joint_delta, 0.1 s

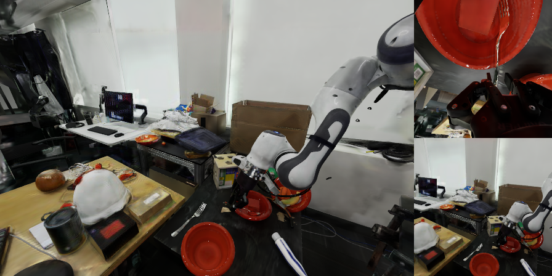R joints -26 66 27 -105 -54 175 -15, 617 120 74, 22 28 -93, -76 65 1, 34. Camera 323 524 565, 70 -62 -36, -66 -75 1

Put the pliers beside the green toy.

R506505492507498513500466
